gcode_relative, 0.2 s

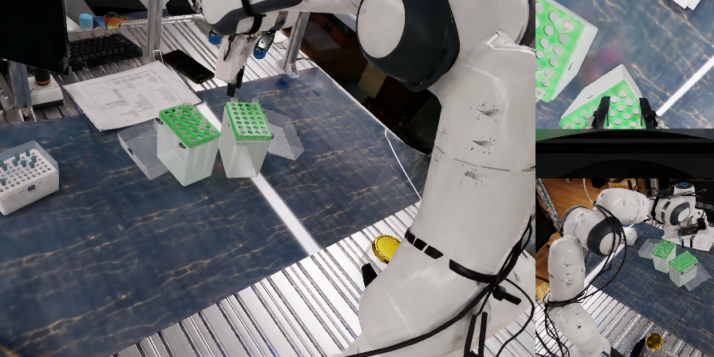R 640 -102 186, -2 -5 -100, 62 -79 2, 30. Camera -51 442 774, 49 -53 -69, -55 -80 23

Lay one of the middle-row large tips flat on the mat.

G91 G1 X-6.4 Y12.9 Z0.8 A-3.5 B1.8 C7.0 S31.4
